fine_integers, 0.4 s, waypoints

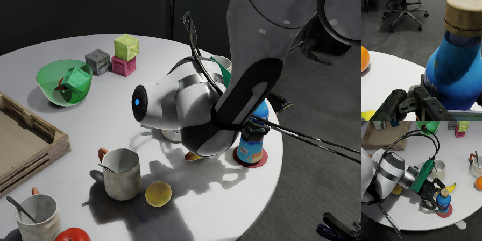R 512 -226 108, -39 -78 -50, -89 46 -3, 59. Camera 195 574 817, 43 -64 -64, -83 -55 0
51163,-22609,10846,11147,-18614,6748,5933

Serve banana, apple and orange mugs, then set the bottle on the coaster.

51063,-22770,11811,11088,-18542,6870,1879
